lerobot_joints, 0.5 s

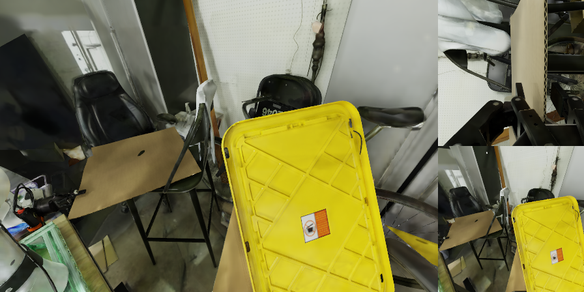R joints 78 68 16 -102 -68 74 85, 202 350 -51, 86 -51 -3, -4 -2 -100, 37. Camera 200 -497 544, 61 54 -58, 62 -78 -8
{"j1.pos": 78.1, "j2.pos": 67.7, "j3.pos": 15.7, "j4.pos": -102.5, "j5.pos": -67.6, "j6.pos": 74.0, "j7.pos": 85.1, "grip.pos": 42}

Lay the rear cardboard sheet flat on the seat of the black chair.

{"j1.pos": 79.4, "j2.pos": 68.3, "j3.pos": 16.1, "j4.pos": -100.8, "j5.pos": -66.5, "j6.pos": 73.0, "j7.pos": 84.6, "grip.pos": 43}
